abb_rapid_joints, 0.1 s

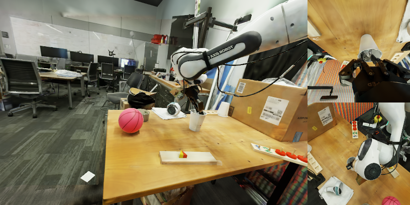R joints 3 33 20 -85 -38 94 133, 628 82 111, -12 -52 -85, 98 -20 -2, 32. Camera 91 535 330, 91 -30 -29, -28 -95 13
MoveAbsJ [3.0,32.7,19.8,-85.2,-37.7,93.8,132.7], vmax, fine, tool0;
g_MoveTo 31.9;

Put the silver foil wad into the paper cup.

MoveAbsJ [3.4,34.7,19.3,-83.8,-38.3,94.5,134.1], vmax, fine, tool0;
g_MoveTo 0.0;
